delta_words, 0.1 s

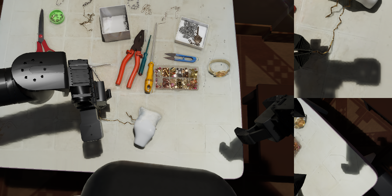R 267 722 112, -18 97 19, -74 0 -67, 94. L -147 823 170, 0 100 0, -99 0 -17, 1. Camera 863, 0 97 22, 100 0 0

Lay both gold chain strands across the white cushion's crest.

R tipaway 0 open 1 L right 0 close 1
